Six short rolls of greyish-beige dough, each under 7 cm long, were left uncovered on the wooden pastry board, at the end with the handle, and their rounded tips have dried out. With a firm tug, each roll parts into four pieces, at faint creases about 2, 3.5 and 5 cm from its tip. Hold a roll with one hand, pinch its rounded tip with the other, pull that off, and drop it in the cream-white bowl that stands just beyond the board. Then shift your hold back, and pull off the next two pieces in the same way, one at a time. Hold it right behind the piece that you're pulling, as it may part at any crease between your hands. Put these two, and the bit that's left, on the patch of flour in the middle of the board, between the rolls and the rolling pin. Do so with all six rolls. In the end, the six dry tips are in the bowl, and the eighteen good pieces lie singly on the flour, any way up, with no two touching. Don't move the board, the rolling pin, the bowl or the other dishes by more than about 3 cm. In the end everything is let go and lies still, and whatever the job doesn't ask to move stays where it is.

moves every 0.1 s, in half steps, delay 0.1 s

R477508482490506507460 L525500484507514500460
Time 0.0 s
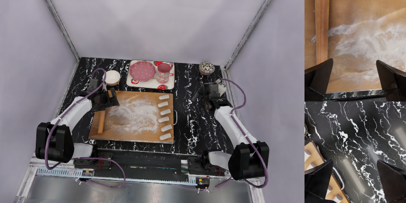C559 R577701368522575563582521446088 L445711367517586548595472517088

R455516466482512513460 L549502469513526501460
R439522451474520519468 L571502455520538500468
R428518446472524523495 L579492459529544499495
R432510448472530523500 L579486469532544496500
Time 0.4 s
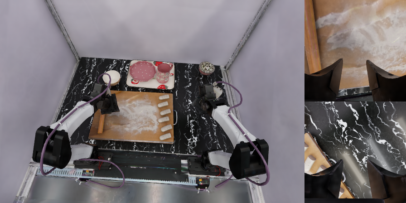C559 R570705363519582554579520442047 L452714360522586546596472505047

R435508446472532523500 L579486472532544496500
R434512444472532523500 L581488472532544496500
R431514439471532524500 L583488471532544496500
R428514439469532525500 L583488471534544495500
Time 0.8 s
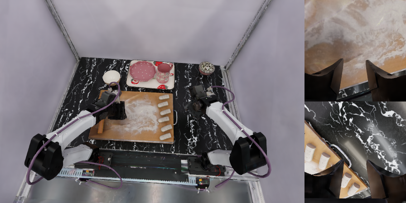C559 R560708355516590540570518431046 L464714352535580548594472478046

R425514441469532525500 L581486472534542495500
R425512441467532526500 L583486474534542495500
R423512440467532526500 L584484473535542494500
R423512440467532526500 L585482474534542492500
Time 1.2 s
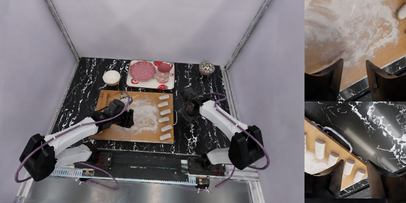C559 R549712346509597524560514421046 L476715343547575546585476453046

R421510439467530526500 L586482472534542492500
R419512440467530526500 L587482473533542491500
R419514438466530525500 L589486469533542491500
R420526442468528524500 L581488472530538493500
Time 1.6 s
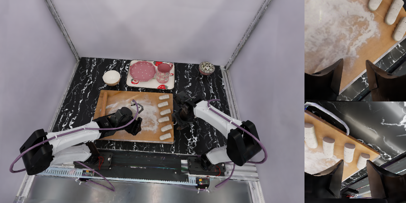C559 R536714338497600509547509412046 L489715335559569541569483430046

R424540444468526521500 L575486477528534491500
R430550449470524517500 L570482483527530490500
R451536467479520513500 L576482481527532490500
R468516484489514508500 L581484478526534488500
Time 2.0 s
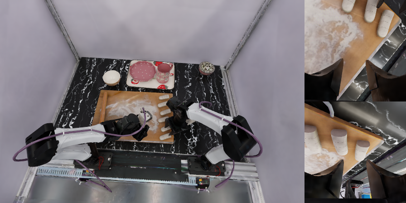C559 R528720331491600496540500408046 L497716329565566536557489418046

R485502493495510506500 L570482483522528489500
R492500493497506502500 L569482499521522487500
R497500490496504501500 L568478507518518484500
R500502490494504499500 L570478511517516483500
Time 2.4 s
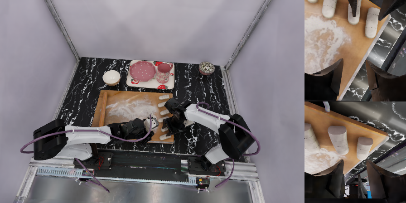C559 R525721331487599496536500407046 L503720326569566531545495411046

R502502489 L569474509514516482500
R501502492 L567464510513514481500
R501502494 L565460507513512481500
R501500494 L561462505511512482500
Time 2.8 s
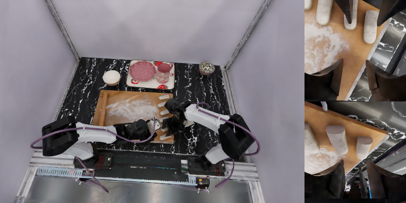C559 R525721330487599495534500406046 L507723327570565531541499409046

R502500496 L557468503510512483500
R503500498 L554470505510512483500
R503500498 L552470504508510484500
L547466503507510482500
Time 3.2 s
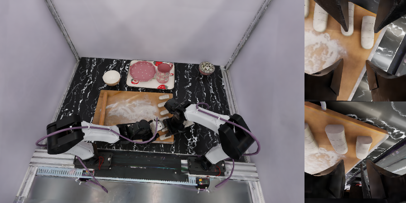C559 R524721330487599494534499406046 L510724327571564530538501407046

L544462502507508482500
L538460502505508484500
L537464503505506484500
L536464501504506485500
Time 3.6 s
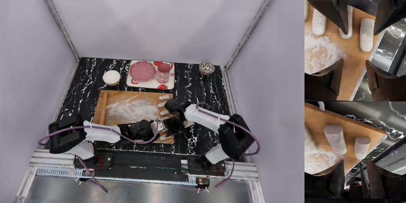C559 R525721330487599494534498406046 L511724327572563529537502407046

L536464501504506485500
L531468502503504488500
L520480500503504490500
L509492498
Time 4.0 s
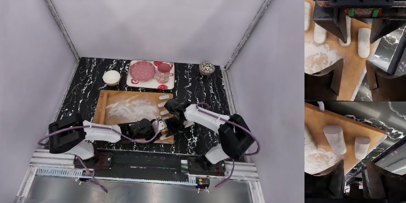C559 R525721330487599494534498406046 L515720327576558529535501406046

hold
L496506498
L494506499
L494506499
